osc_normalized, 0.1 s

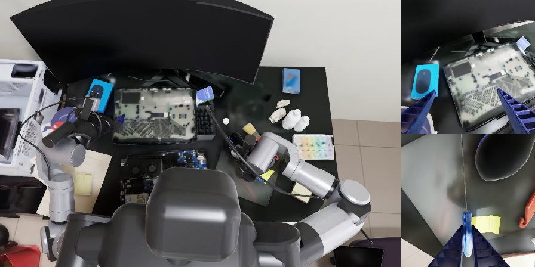R 278 -242 63, 0 0 -100, 80 -60 0, 16. L 441 311 220, 78 -23 -59, -29 -96 -1, 103. Camera 37 -34 1210, 32 1 -95, 6 -100 1

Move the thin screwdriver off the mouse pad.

[-0.003, 0.003, -0.007, 0.000, 0.000, 0.000, 1.00, 0.000, 0.000, 0.000, 0.000, 0.000, 0.000, -1.00]
